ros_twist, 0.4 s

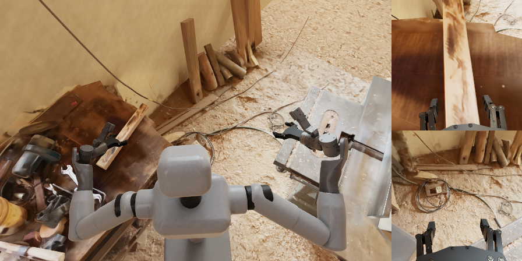R 337 -433 252, 69 35 -63, 53 -84 11, 72. L 440 398 62, 67 -37 -64, -51 -86 -4, 72. Camera -184 -20 1183, 50 -1 -87, -5 -100 -2

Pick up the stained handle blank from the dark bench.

right_twist: {linear: {x: 0.000, y: 0.000, z: 0.000}, angular: {x: 0.00, y: 0.00, z: 0.00}}
right_gripper: {position: 0.072}
left_twist: {linear: {x: 0.000, y: 0.000, z: -0.016}, angular: {x: 0.00, y: 0.00, z: 0.00}}
left_gripper: {position: 0.072}
